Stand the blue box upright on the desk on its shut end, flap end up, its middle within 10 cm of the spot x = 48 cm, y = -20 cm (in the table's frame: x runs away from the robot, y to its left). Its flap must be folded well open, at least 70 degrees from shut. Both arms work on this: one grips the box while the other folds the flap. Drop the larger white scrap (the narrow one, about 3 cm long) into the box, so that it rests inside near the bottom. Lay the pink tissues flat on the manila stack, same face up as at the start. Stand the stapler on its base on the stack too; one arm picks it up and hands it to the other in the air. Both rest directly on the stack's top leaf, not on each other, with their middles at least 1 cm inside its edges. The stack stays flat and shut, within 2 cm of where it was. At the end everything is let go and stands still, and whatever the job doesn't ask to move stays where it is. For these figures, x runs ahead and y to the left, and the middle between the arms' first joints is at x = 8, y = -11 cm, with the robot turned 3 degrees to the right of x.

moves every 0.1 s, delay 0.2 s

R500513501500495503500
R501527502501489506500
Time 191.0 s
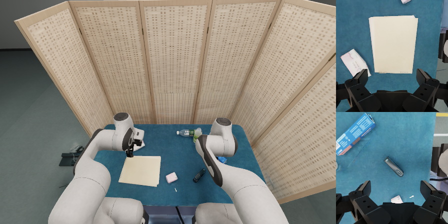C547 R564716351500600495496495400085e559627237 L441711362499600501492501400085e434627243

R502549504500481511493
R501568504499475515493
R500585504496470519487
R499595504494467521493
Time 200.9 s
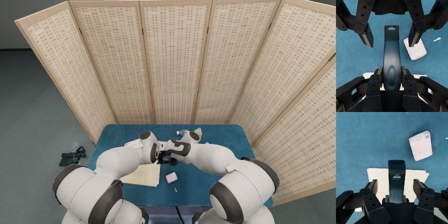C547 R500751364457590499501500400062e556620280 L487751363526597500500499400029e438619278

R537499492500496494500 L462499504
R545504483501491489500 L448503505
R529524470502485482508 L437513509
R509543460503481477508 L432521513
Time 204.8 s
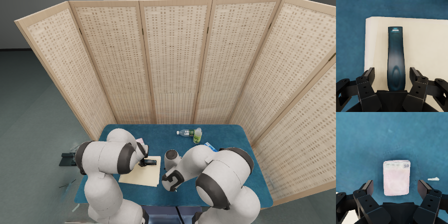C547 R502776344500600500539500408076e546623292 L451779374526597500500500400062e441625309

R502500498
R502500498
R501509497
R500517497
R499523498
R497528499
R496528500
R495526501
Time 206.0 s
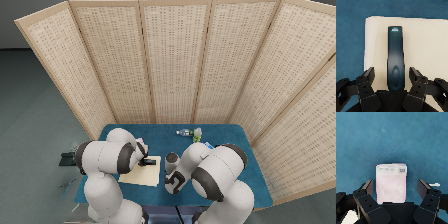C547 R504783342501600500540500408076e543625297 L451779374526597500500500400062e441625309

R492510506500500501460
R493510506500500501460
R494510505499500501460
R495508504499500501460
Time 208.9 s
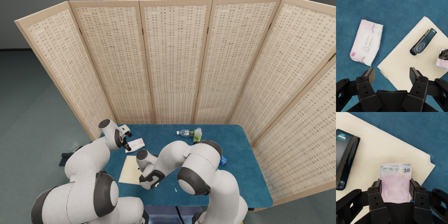C547 R459781345500600499539499408044e529633305 L422736383515598512567499426062e433619272

R498498502 L493502503498499504500
R500500500500500500490 L500500500500500500500
L500500500500500500500
hold
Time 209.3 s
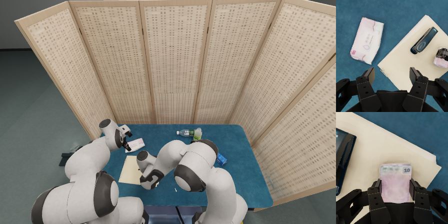C547 R459783346501600499539499408044e527636308 L422736383513598512567500426062e434619272

hold
R500500500500500500533
R500500500500500500533
R500500500500500500533
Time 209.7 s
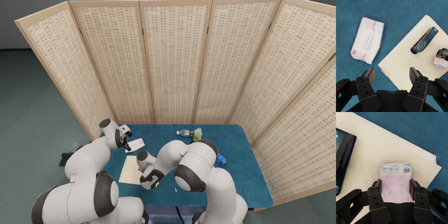C547 R459783346501600499539499408044e526636308 L422736383513598512567500426062e434619272

R500500500500500500527
R499497501500500500514
R499495501
R499495501
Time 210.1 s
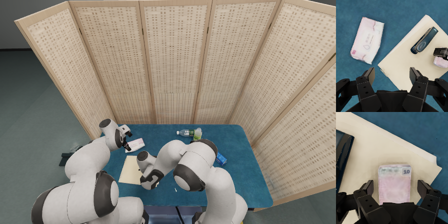C547 R460784346501600498539498408077e526636308 L422736383513598512567500426062e434619272

R500496500
R501497499
R502497498
R502497498
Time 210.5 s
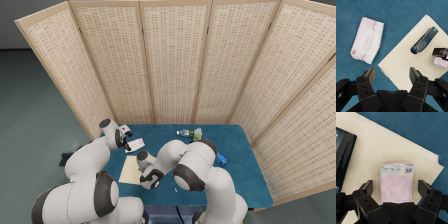C547 R459784346501600499539498408077e527636308 L422736382513598512567500426062e434619272

R502497498
R502497498
R502484498
R503472499
R514458502500503501500
R526448505499507503500
R552454511498513505500 L511504496500497500500
R574465515498517507500 L522508492499493500500
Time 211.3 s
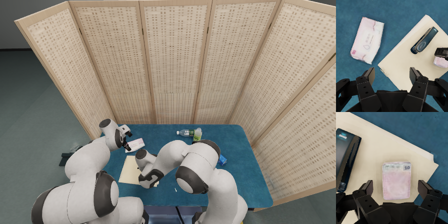C547 R459775347501600499536499407077e531632304 L422736382513598512567500426062e434619272

R591478517498520507500 L538513487499488501495
R596488517499521508500 L551516483499484502495
R595492517501522508500 L563518478500480503491
R593494518502522508500 L570519472500477503495
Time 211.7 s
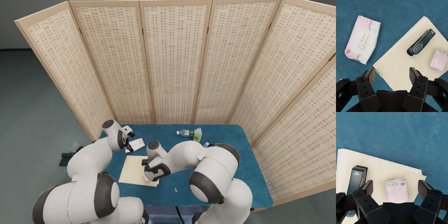C547 R480766353494600496518497402077e542625295 L429740380512599509573498432057e435619272

R591494519502522508500 L574520467500474503491
R590495520503522508500 L574521464500473503495
R589496521504523508500 L572521461500472502491
R589498521504523508500 L570522460500472502500
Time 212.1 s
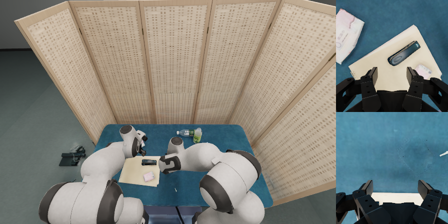C547 R507764359486599497494497400077e550621288 L452747371506600507587498450047e439620270

R589500521504523507500 L568522457500472502492
R589502521504523507500 L566522456500472502495
R589503522505523507500 L564523453500473501491
R588505522505523506500 L562524450499473500500
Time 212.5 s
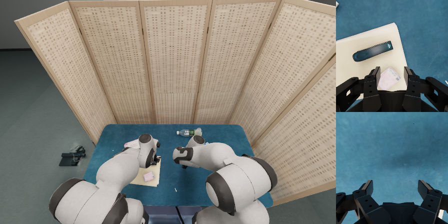C547 R532764366478597504471497404077e556620286 L474754358502600505597499475039e444620267

R589507522505523506500 L560526447498474500492
R588509523505523505500 L559528445498474499500
R588512526505523505500 L558531445498475499493
R589516529505523504500 L557533446497476498500
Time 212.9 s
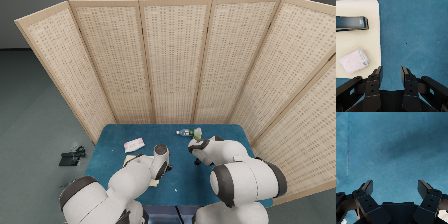C547 R558764372473595515449499414077e561621287 L492760342499600503600501501030e448621266

R586519529504522504500 L549540455497479497495
R582520528503520504500 L542545464496483497500
R572520525503517503500 L531547479496488497500
R563519522503515503500 L525547487494491495500e497517631
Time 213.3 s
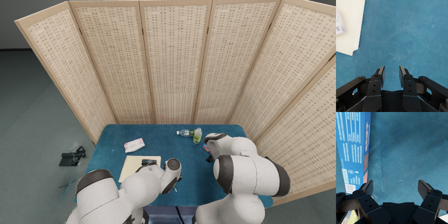C547 R582765378473592527430500429077e565622294 L505770327496600505598503521025e451621274

R548517517502511502500 L522541491494493493500e496520617
R537515513501508501500 L519538492494495493500e501523598
R524512509501505500500 L514531491494496495500e504520572
R515510506501503500500 L512522491495497496500
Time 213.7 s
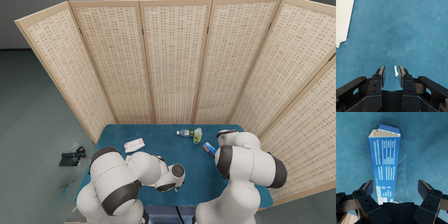C547 R597768383474591533421499439077e569625301 L508778326497600505597501525025e453623294

R510509503 L512511494496498497500
R509508501 L512502499
R509508500 L511498501
R509508500 L510498502
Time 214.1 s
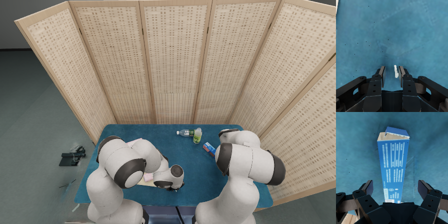C547 R599768384474591533420499440077e570626303 L508784323498600499596502527025e454626307

R509508500 L509498501
R507506501 L508499500
R504504501 L506500499
L503500499
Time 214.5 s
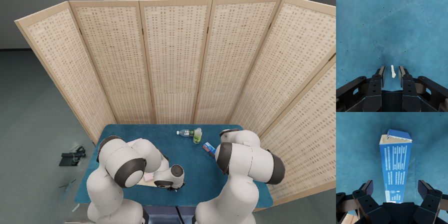C547 R601770384474591534419499441077e570627305 L510784324500600500596500528025e454627307

R498499501 L502501499
R498498500
R498497500
R497498500
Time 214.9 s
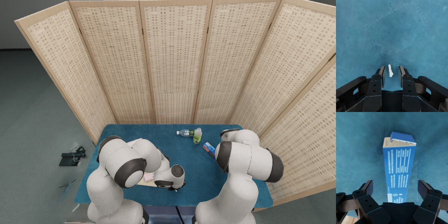C547 R602771384475591534419500441077e570627306 L511784324500600500596500528025e454627307

R498498500
R498498500
R498498500
R498498500
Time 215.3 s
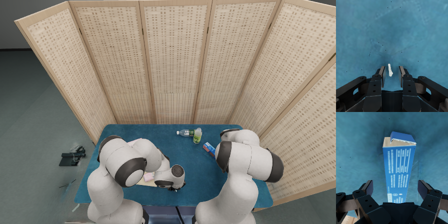C547 R602771384475591534419499441077e570627306 L511784323501600499596500528025e454627308

R498498499
R498498499
R499498499
R499498499
R499498499
R499498499
R499499498
R499499498
R499500498
R499500497
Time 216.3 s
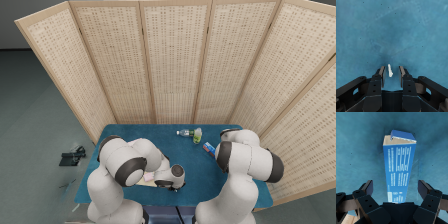C547 R601770385475590534420500441077e570627306 L511784323501600499596500528025e454627308

R499501497
R499500498 L499500498501495500500
L498501496501490500500
L498503496500491500500
L498504497500495500500
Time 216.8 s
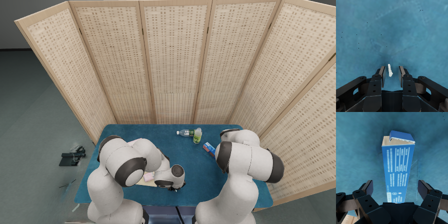C547 R601770384474590534420500441077e570627305 L511784323501600500595499532025e454627308

L497506497
L498507498
L499508497
L500508497
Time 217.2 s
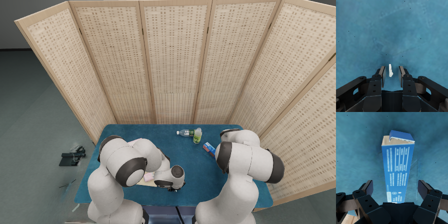C547 R601770384474590534420500441077e570627305 L510785323501600500593499536025e454627308

L501508498
L501506498e508503502
L501507498e509504504
L501505498e508503501
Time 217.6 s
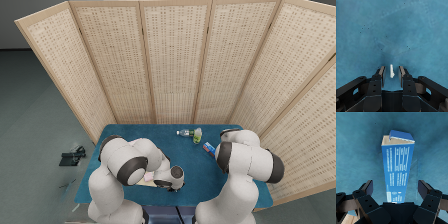C547 R601770384474590534420500441077e570627305 L510785323501600501594499535025e455627309

L501507498
L500506498e507503502
L500508499e509504504
L500506499e508503501
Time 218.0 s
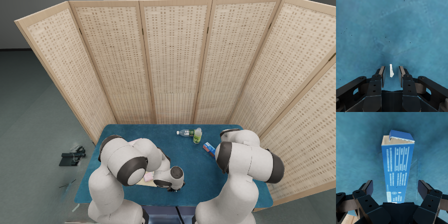C547 R601770384474590534419500441077e570627305 L510785323501600501594498535025e455627309

L500507499
L499505499e507502501
L499507499498498502475e509503502
L499504499499499502475
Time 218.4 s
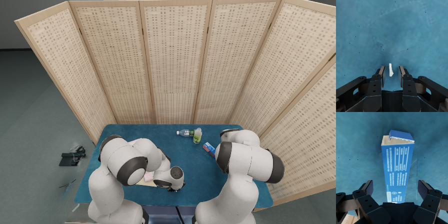C547 R601770384474590534419499441077e570627305 L510785323502600501594498535025e455627309

L498505500499499502478e508502499
L498506500499499503492e509502498
L498505499499499502500
L498505499
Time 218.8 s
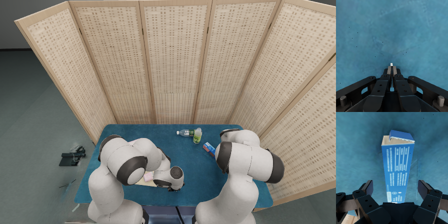C547 R601770384475590534419500441077e570627305 L511785323502600501593497536002e455628309

L498504499
L497505499498499502499
L497505499498499502499
L497505499498499502499
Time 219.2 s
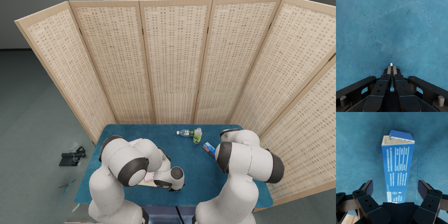C547 R601770384475590534419500441077e570627305 L511785323502600502593498535002e456627308

L497505499498499502499
L497505498498499502499
L497503498498499502499
L497501498498499502499
L497500498498500502499
L500500500500500500499
hold
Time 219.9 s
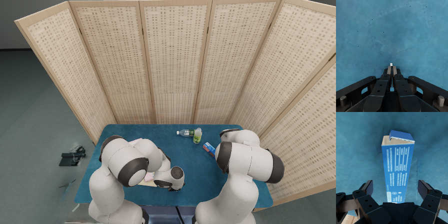C547 R601770384475591534419500441077e570627305 L511785323502600501593498536002e456627308

L500499500
L499498500
L499497500
L499497500
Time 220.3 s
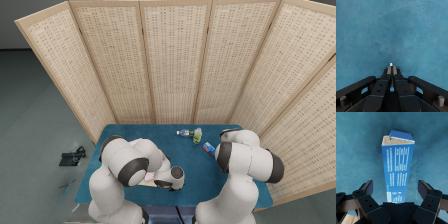C547 R601770384475591534419500441077e570627305 L512785323502600501593497537002e456627308

L499497500
L498497500
L498497500
L498497499
L498498499
L498498499
L497498499
L497498499
